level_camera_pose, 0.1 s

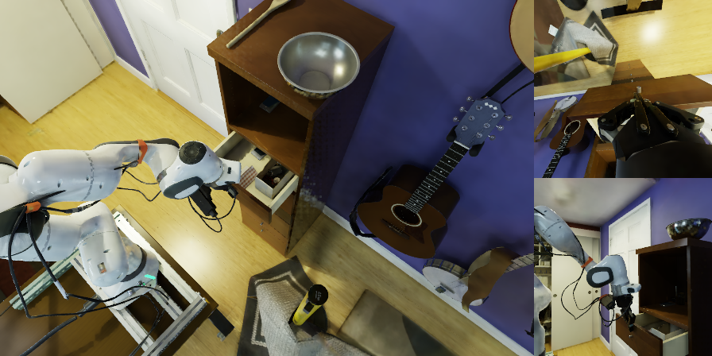R -127 1088 511, 20 97 15, -66 2 75, 0. Camera 1284, 0 89 45, 100 0 0
R468772378520597515434502575000

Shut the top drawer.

R478772390525594524430500572000
